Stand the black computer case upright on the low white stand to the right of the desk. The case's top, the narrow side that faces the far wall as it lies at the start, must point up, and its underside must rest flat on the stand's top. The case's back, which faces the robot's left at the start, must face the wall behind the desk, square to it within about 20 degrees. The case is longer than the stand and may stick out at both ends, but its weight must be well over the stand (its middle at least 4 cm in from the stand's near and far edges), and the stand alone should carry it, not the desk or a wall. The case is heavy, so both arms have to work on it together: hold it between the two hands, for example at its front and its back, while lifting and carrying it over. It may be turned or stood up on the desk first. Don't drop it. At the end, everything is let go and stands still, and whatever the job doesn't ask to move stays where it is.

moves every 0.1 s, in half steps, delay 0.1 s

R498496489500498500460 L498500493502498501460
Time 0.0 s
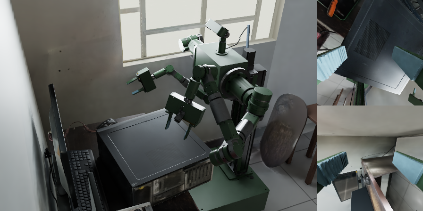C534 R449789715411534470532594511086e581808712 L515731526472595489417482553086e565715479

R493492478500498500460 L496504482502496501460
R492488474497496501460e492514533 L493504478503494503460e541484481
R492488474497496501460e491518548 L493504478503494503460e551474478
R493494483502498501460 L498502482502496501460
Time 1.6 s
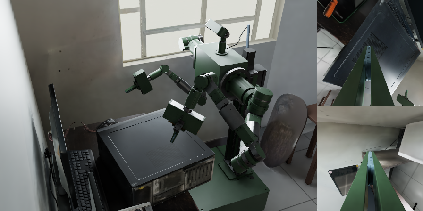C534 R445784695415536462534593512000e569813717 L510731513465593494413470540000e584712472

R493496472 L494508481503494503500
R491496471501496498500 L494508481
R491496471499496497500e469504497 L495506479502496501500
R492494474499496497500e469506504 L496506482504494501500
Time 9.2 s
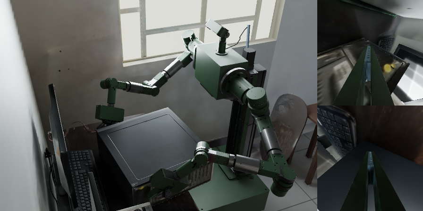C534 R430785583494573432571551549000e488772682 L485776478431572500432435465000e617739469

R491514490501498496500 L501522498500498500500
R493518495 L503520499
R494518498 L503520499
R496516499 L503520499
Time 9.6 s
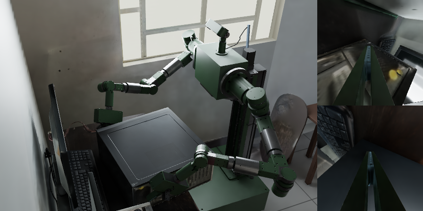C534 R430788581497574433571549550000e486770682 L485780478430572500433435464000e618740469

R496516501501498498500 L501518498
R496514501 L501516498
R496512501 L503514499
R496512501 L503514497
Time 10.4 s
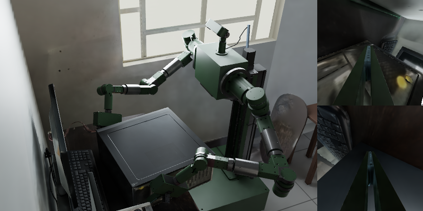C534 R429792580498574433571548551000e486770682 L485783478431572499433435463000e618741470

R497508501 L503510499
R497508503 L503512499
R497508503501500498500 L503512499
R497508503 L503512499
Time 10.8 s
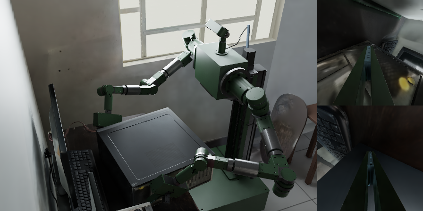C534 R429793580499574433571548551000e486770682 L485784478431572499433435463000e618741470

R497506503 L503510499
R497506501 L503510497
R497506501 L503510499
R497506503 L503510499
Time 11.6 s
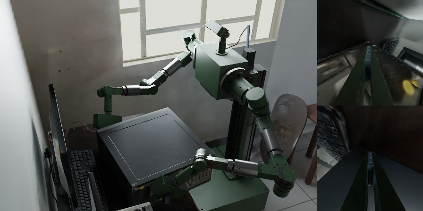C534 R429795580499574433571548551000e486770682 L485785478431572499433435463000e618741470

R497506503 L503510497
R497502503 L503508499
R497502503 L503508499
R497502503 L503508499
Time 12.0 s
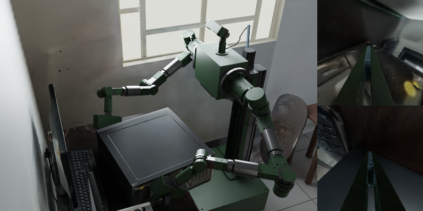C534 R429796580499574433571548551000e486770682 L485786478431572499433435463000e618741470

L503508499
L501504498
hold
hold
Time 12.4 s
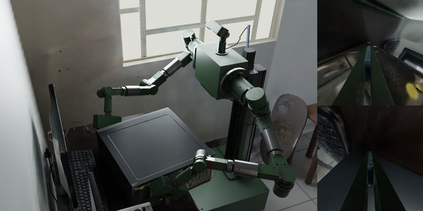C534 R428796580499574433571548551000e486770682 L485786478431572499433435463000e618741470

hold
R501502492 L497502508
R504502484500498500500 L495502513500498500500
R504502482 L494504517
R504502482 L491504518
R507500488 L492502516
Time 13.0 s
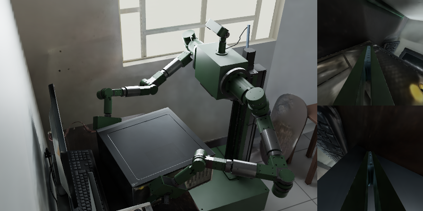C534 R429797578500574433571547552000e486769681 L484787480431572498434435462000e617742470

R509496493 L494498517
R510494495 L495498515
R512494496 L494498517
R510494502499500497500 L494498517502502501500
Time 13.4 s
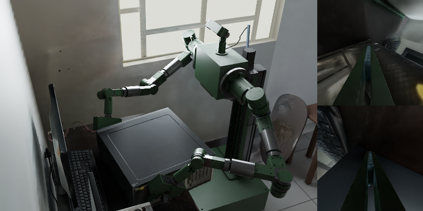C534 R429797577498575434572547551000e487769681 L483787481432573496434436462000e615743470

R511496506 L493498514501504503500
R512496509499502497500 L492500516502506501500
R513496511 L491498518502506501500
R514498514499504497500 L491498520
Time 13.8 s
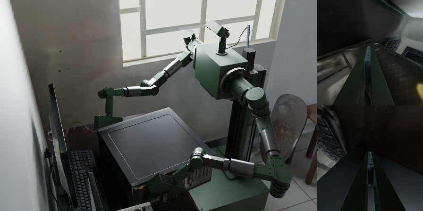C534 R430797579498575434573546550000e488772682 L483787482432573497433435464000e614743470

R514496516 L490498522502506501500
R515496518499502497500 L492498523502508501500
R515496518499504497500 L492498523502506501500
R517498519499504497500 L489498524502506501500
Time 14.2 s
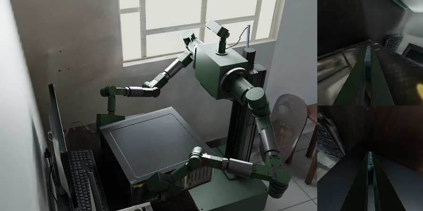C534 R432797584497575434575545548000e490776684 L481787484432573499432436466000e613743470

R516498521498504495500e503524520 L489498526502508501500
R518496521498504495500e503522522 L491498526504508501500
R517496523499504497500 L491498526504508501500
R518498521499504497500 L491498526502506501500
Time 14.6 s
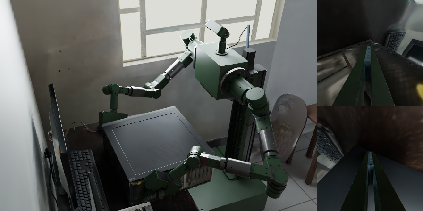C534 R435797589496575434578543545000e491781687 L480787487432573503430436469000e611744470

R519498519499504497500 L491498526502506501500
R519496519499504497500 L491498526502508501500
R517496519499504497500 L491496526502508501500
R517494517498504499500 L493494525501506503500
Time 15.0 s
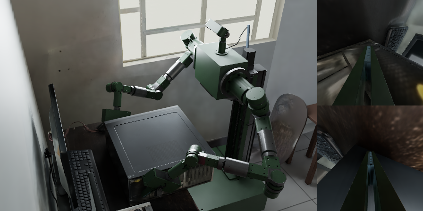C534 R438797594495575435581542542000e494785690 L478787491432573505429436472000e609744470

R515492516 L493494525501506503500
R514492514496502501500 L494492523501506504500
R514490509 L496490522501504504500
R511486504497502503500e498510516 L498488518502504507500
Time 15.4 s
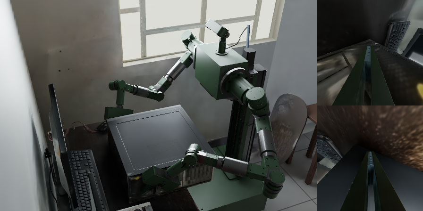C534 R440797598493575434582542539000e496788692 L478787494432573507428435475000e608744470

R510484502e495508515 L499486515502504507500
R507482498496498505500 L502484513500502506500
R508480496495498507500 L503484514500500506500
R508480496495500509500 L502484511499502508500
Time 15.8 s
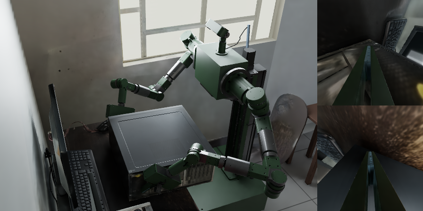C534 R441794599490574434581545538000e496790694 L478785495429570507431432476000e610744470

R508480495495500509500 L502484511498502510500
R508478495495498507500 L504482512498502510500
R508476496495498509500 L506480513498502510500
R508476495495498509500 L506480513500500511500
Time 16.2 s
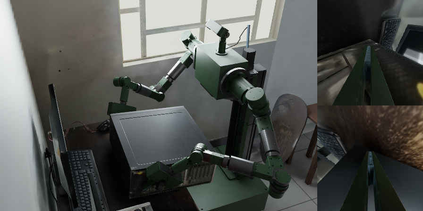C534 R442791600485572433578550537000e497791695 L479781495425566505435427478000e614744470

R510478495495498509500 L506480513500502511500
R510476497495498509500e498506512 L507480511498502510500
R510476495494498511500e498506512 L507480511498502510500
R510476495494498511500 L506480513498502510500
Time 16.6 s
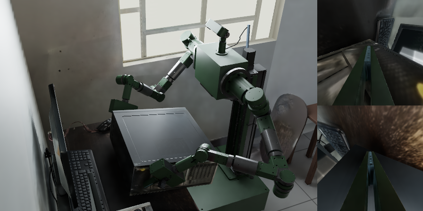C534 R443787600481570431574556536000e497792696 L481778496421561504440423480000e619743470

R510476495493498508500 L506480513498502510500
R510478495493498508500 L508482513499502508500
R512478496495500509500 L509482512499502508500
R511478498495498509514 L507484511498502510500
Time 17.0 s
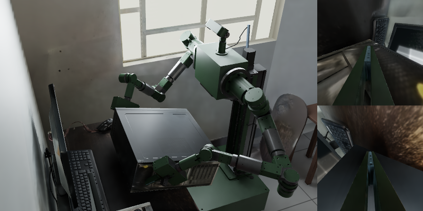C534 R444784601476567429571562535000e498794698 L483774496417556503444419482000e622743471

R511480498495498507506 L506484513499502508500
R514488497496498505509 L504488512500502506500
R515492499495498507509 L504488512500502506500
R522492493494498506517 L503490510
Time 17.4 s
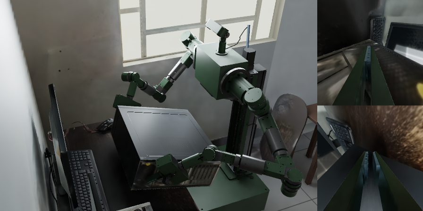C534 R446782602473565429568565534011e500795699 L484772497415552502448416483000e626742471

R517498500496498505513 L502490507501502504500
R517502500497498501518e503510514 L499494508
R515504499497498501514 L499496508
R515504501497496501519 L499496508
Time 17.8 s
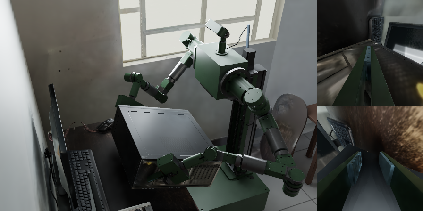C534 R448783603472564428567567533035e502798701 L485771498414551502450415483000e627742471

R515504501497496501514 L499496508
R513506498495496502518 L497496508
R511504498495496502514 L497496508
R510502497495496502506 L497496508
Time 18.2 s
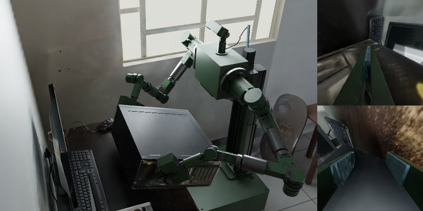C534 R450785604472563427567567532061e504800703 L485771498414551502450415483000e627742471

R510500497493496502515 L499496508
R511504498490496503515 L499496508
R510502497490496503506 L497496508
R508500496493496502500 L497496508
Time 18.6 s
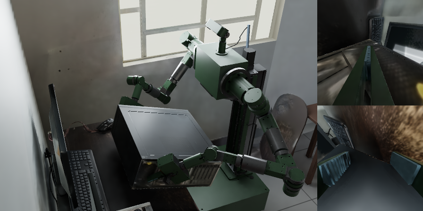C534 R452787604473559424567568529076e507803706 L485771498414551502450415483000e627742471

R508502496490494503509 L497496508
R508502496489494502509 L497496508
R506502496489496502500 L497496508
R506498496490496503500 L498494506
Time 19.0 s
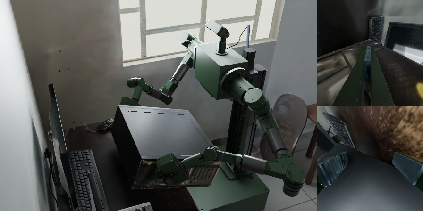C534 R452788604474554420567570525084e511806708 L485771498414551502450415483000e627742471

R506500494487494502500 L500496506
R505500493483494500500 L499496508
R504500495485496501500 L497496508
R505498493485496501500 L498496506
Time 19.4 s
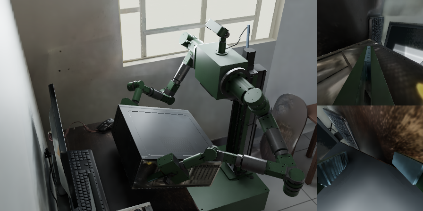C534 R452788603476545414566572520085e515808711 L485771498414551502450415484000e627742471

R505498493484494498500 L498496506
R504500495484496498500 L498496506
R505500493484496498500e529510502 L497496508
R505500493484496498500 L498496506
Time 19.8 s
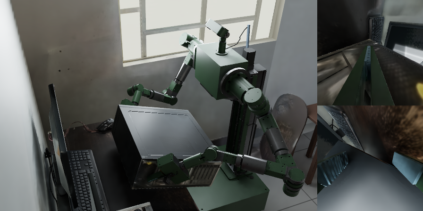C534 R453788602478536409567573513085e519811713 L485772498414551502450415484000e627742471

R504498495488496498500 L498496506
R504498495488496498500 L498496506
R505498493486498497500 L498496506
R506498496489498494500 L498494506
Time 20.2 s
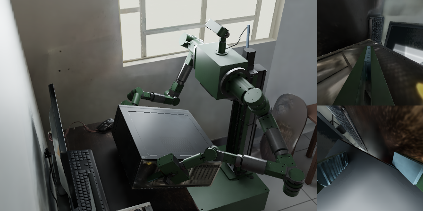C534 R453788601480527406567573507085e523812714 L485772498414551502450415484000e627742471

R505498498494500494500 L498496506
R505496498 L498496506
R505498498 L498494506
R503496497 L498494506
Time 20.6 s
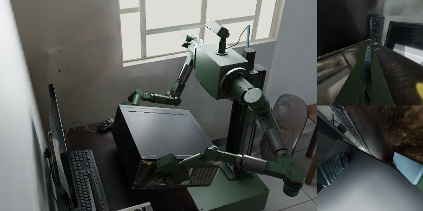C534 R453789601481524405568573505086e525812714 L485772498414551503450415484000e627742471

R503496497 L497496508
R503498497 L498496506
R503496497 L498496506
R503496497 L498496506
R503496497 L498494506
R503496497 L498494506
R503496497 L500496506
R505496498 L499496508
R503496497 L498494506
R503496497 L498494506
R505496498 L498496506
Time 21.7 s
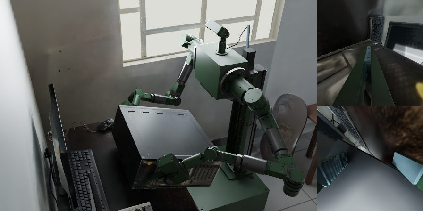C534 R453789601481524405568573505086e525812714 L485772498414551502449415484000e627742471

R503496499 L498494506
R499494496 L494494506
R498494495 L490494505
R494492494 L487492502
R490488492 L485488501
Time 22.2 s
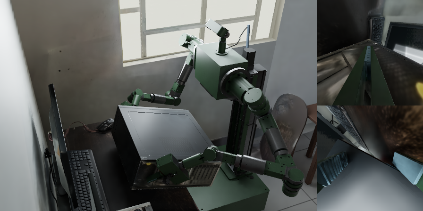C534 R452789601481525405569572505086e524812714 L484772497414551502449416484000e626742471

R486486493 L480486501
R484486492499500497500 L478486501
R483484489 L478486501
R483484489 L478488501
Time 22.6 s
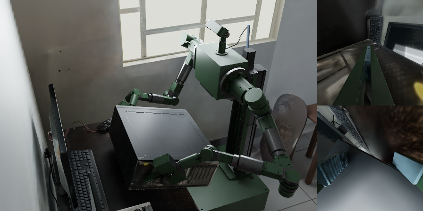C534 R449788600481526405569572506086e521811712 L481771496414551502449416483000e623743471

R484484490 L477488500
R484484490 L477488500
R482482491 L478486501
R482482491 L479486499
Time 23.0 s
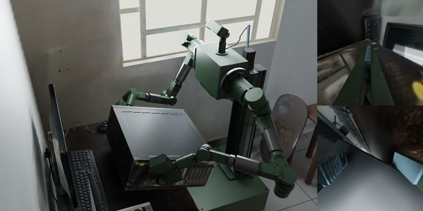C534 R445787598481526405569572506086e517809710 L476769495414551502449415483000e619744470

R484482490 L477486500
R484482490 L477488500
R483482489 L479488499
R483482489498500495500 L479488499
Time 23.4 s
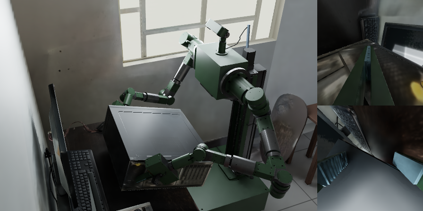C534 R441786597481526405569572507087e514807709 L472768493414551503449415483000e615744470

R484480490496500494500 L477486500
R484480490495500496500 L477486500
R484480492 L478486501
R484480492 L478488501
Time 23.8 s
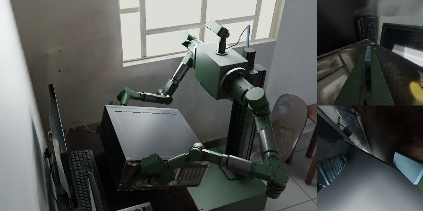C534 R437784595481527405569572507087e510805707 L468766492414551503449415483000e611744470

R484478490496500494500 L477488500
R484478492496500494500 L476488502
R483478494495500496500 L478486503
R484478492495502496500 L478486503
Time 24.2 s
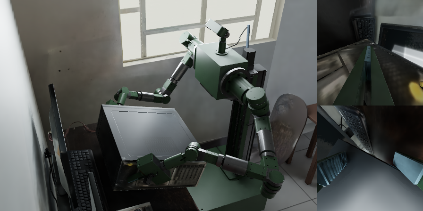C534 R433782594482527405568573507088e506802706 L464765491414551503449415483000e607744470

R484480492496502494500e490488486 L477486505
R485478495496500494500 L477486505
R485478495496500494500 L477486505
R485478495496502494500 L475486504
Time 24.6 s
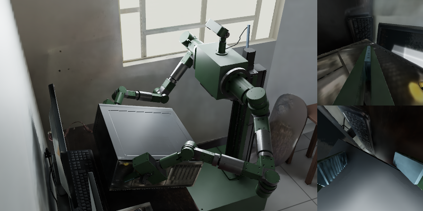C534 R429781594481527405568573507088e504800704 L460763490414551503449415483000e603744471

R485478495495502496500 L475486504
R484478496495502496500 L477486505501504503500
R484478496496502494500 L476486506
R484478496496502494500 L476486506
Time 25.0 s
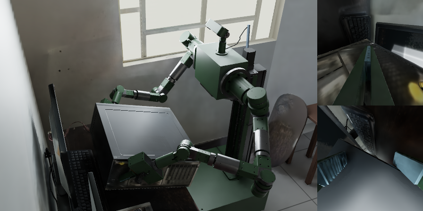C534 R426779593481527406568573507088e501798703 L456762489414551503449415484000e598744471

R484480496495500496500 L476486506
R484482496495500496500 L476488506
R484482496495502496500 L476490506
R482480496495502496500 L476490506501502503500
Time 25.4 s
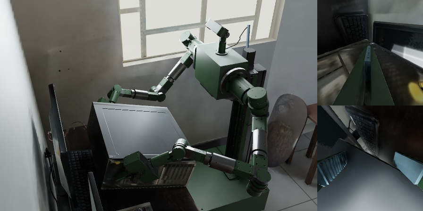C534 R422778593480527406568573506088e498796703 L451760489414551504449415484000e594743472

R482478496494502498500 L476486508501504504500
R484476498 L478484509500504506500
R485476499494500500500 L479482512500502506500
R487476500494502500500 L481482512500502506500
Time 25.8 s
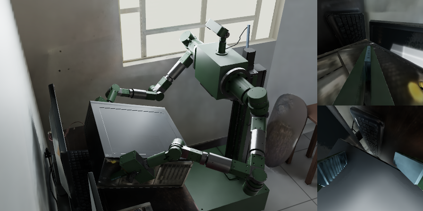C534 R418776593479526406567574505088e496794702 L447758489413549504451414485000e591743472

R489472502495502502500 L481480512500502506500
R487472502 L483480513499502508500
R487470502493502502500 L484478515499504508500
R490472503493502502500 L484478514499504508500
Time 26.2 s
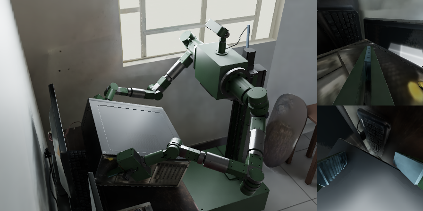C534 R415773594477524406564577504088e494793703 L444755490411545504455412486000e588744473

R490472503493502502500 L484478514499502508500
R490470505493502502500 L486478516499502508500
R492470505493500502500 L488478517499504508500
R492470505493500502500 L487476519499504508500
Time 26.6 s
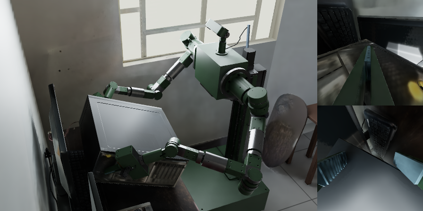C534 R412770595476521405560580502089e493793703 L441752491409541504459410488000e587744474

R492472505495502502500 L487476519499502508500
R494470506495502502500 L487478519499502508500
R493470508493502502500 L489478519499504508500
R493472508493502502500e502498494 L491478520500504506500
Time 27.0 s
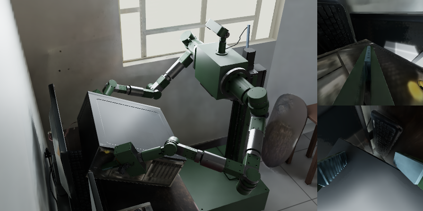C534 R410766597474518405556583501089e492792704 L439748493407537504463408489000e585745474

R495472509493502502500e502498494 L491478520500504506500
R497472508495502502500 L489478519500504506500
R497474508495502502500 L491480520498504506500
R497476508494502500500 L493482521
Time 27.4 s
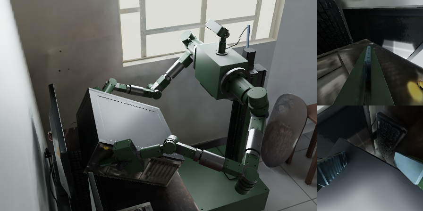C534 R409762599472516405552586499089e492792704 L437744495406533505466406491000e584745475

R500478506494500500500 L494486517
R501482504 L495488515501502504500
R500486500 L495492513
R501488498495500496500 L498494510
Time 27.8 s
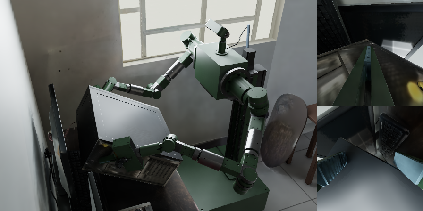C534 R408760600471514405550587498089e492792704 L436742496405532505468406491000e583745475

R503488499495500496500 L498494510
R503488499495500496500 L498494510
R503488497495500496500 L498496510
R503490499496500494500 L498496510
R503490499496500494500 L498494510
R503488499495500496500 L498494510
R503488499495500496500 L499496508
R503490497496500494500 L499496508
R501490496496500494500 L498496510
R503490499496500494500 L498496510
R503488499 L498496510
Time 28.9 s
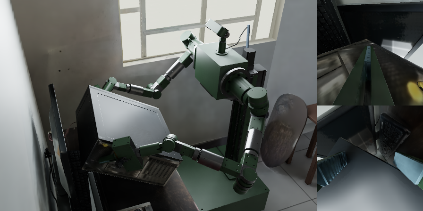C534 R408760601471514405549587498089e492792704 L436742496405532505468406492000e583745475

R503488497 L498496510
R502488501495502496500 L498494512
R501486504 L495492513
R501484509494502498500 L491490518501506503500
R500484511 L490488522501506503500
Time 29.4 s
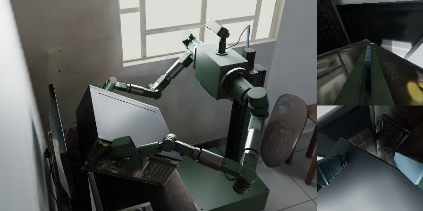C534 R408760601470513405549587497089e492793705 L435742497405531506468406492000e582745475

R499482515496502499500 L489486524501504503500
R500480517496504501500 L489486526501504504500
R500482517494504500500 L488484528501506504500
R500482517494502498500 L486486527501506503500
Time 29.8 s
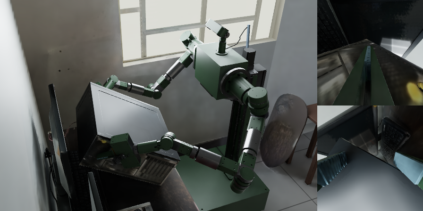C534 R407758605468512406546589496089e493794707 L433740500405530508469405493000e580745476

R500482517496502499500 L486486527501506503500
R500480517496504501500 L488484528501506503500
R503480516494504500500 L489484526
R503482516494504500500 L488486528501506503500
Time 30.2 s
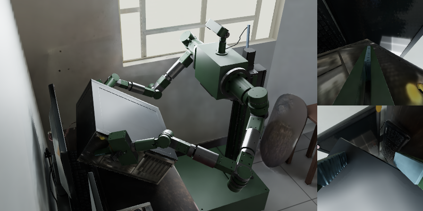C534 R407755609465511407544590494089e493795708 L431738503405529510470405494000e577744477

R500482517 L488486528501506504500
R500482517496502501500 L489484526501506503500
R500482517496504501500 L488484528
R502482518496504501500 L488484528501504503500
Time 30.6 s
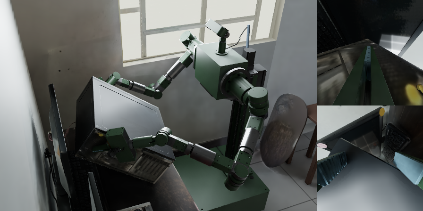C534 R407753613463509408541591492089e494796710 L429736507405528513471405495000e574743478

R502482518496502501500 L488486528501506503500
R502482518496502501500 L488486528501506503500
R500482517496504501500 L490484528501506503500
R503482516495504502500 L490486528501506503500
